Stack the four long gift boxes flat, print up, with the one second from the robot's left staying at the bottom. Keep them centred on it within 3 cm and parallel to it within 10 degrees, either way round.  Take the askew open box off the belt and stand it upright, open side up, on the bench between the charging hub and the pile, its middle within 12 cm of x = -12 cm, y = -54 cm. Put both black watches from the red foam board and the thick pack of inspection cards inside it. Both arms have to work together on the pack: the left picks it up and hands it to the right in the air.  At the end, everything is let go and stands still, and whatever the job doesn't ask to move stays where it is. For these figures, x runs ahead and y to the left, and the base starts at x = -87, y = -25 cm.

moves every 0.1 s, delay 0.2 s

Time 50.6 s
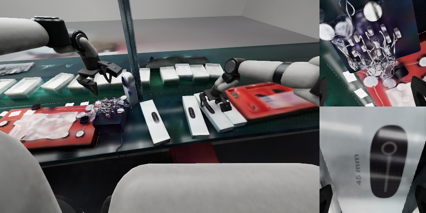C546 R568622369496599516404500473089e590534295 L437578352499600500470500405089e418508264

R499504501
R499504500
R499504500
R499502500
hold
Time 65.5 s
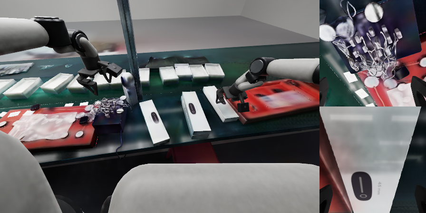C546 R587615368496596529401500485088e600526284 L437578352499600500470500405089e418508264

R501504499
R500504499
R500503500
R501504499
R501504499
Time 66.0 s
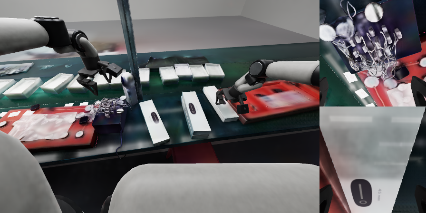C546 R587617367495596529401500485088e600527284 L437578352499600500470500405089e418508264

R501505499
R501504499
R501502499
hold
hold
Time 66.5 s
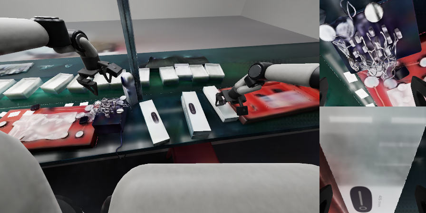C546 R587619366495596528401500485088e601527284 L437578352499600500470500405089e418508264

hold
hold
hold
hold
hold
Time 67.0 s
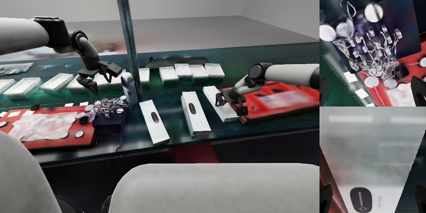C546 R587619367495595529401500485088e601528284 L437578352499600500470500405089e418508264

R500501500
R500503501
R500505500
R499505500
R499503500
R499504501
R499505501
R499505500
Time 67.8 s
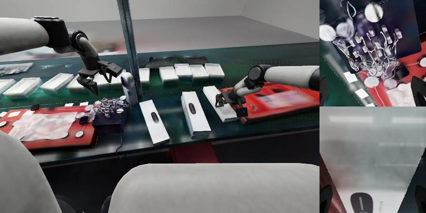C546 R588621366496595529401500485088e601529284 L437578352499600500470500405089e418508264

R498505501
R499505501
R498505501
R498504501
R498502501
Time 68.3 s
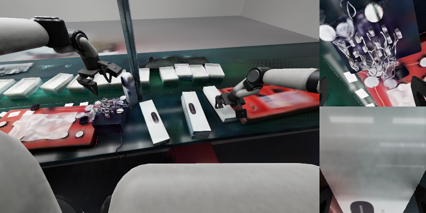C546 R588624366496596529401501485088e601530285 L437578352499600500470500405089e418508264

R498501501
R498500502
R499500502
hold
hold
hold
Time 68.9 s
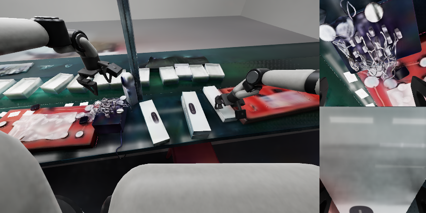C546 R588624366496596529401500485088e600530285 L437578352499600500470500405089e418508264

hold
hold
hold
R500499500500500500477
R500499499500500500477
R499498499500500500487
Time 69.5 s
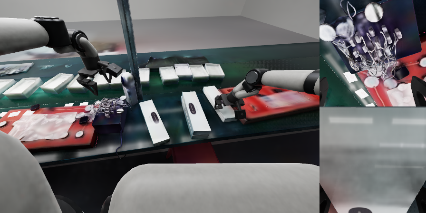C546 R588625366496596529401500485078e600530285 L437578352499600500470500405089e418508264

R499497500500500500488
R501493501500500500488
R502489500500500500488
R502484500
R501478501
R501472502
R501470501
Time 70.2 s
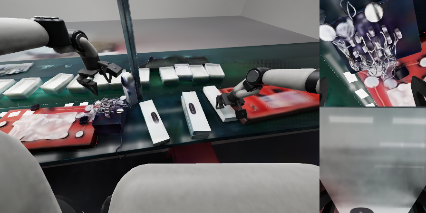C546 R588622366496596528401500485078e601528284 L437578352499600500470500405089e418508264

R487461493500507499490
R474453486500514499490
R464447484501508500490
R468447485
R472447486503501499490
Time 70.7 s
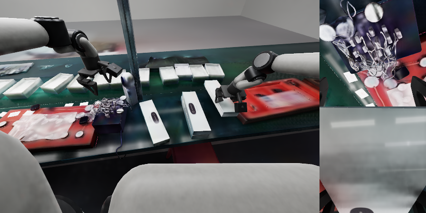C546 R575603359498596526400499495078e602516278 L437578352499600500470500405089e418508264

R469447485
R481466492
R496485500
R506496502
R505498501
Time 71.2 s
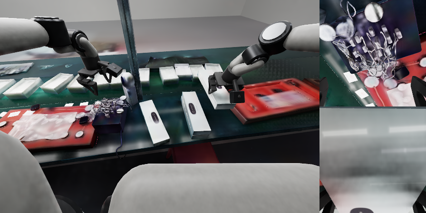C546 R564587354497596529400498495078e602507272 L437578352499600500470500405089e418508264

R505498501
R504498501
R504498501
R502498501
hold
